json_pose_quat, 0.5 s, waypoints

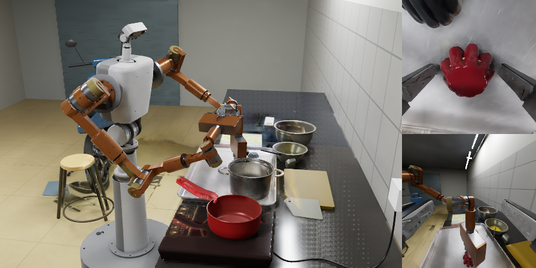R 479 -66 335, 1 98 18, 100 -1 1, 83. L 490 93 21, 0 0 -100, 48 -88 0, 80. Camera 940 -1679 848, -32 88 -34, 94 34 0
{"right": {"position": [0.479, -0.066, 0.335], "rotation": [0.538, -0.452, -0.454, -0.547], "gripper": 0.083}, "left": {"position": [0.490, 0.093, 0.021], "rotation": [0.000, -0.969, -0.248, -0.002], "gripper": 0.080}}

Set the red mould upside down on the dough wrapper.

{"right": {"rotation": [0.538, -0.453, -0.454, -0.546], "gripper": 0.084}, "left": {"position": [0.489, 0.093, 0.033], "rotation": [-0.002, -0.969, -0.247, 0.001]}}
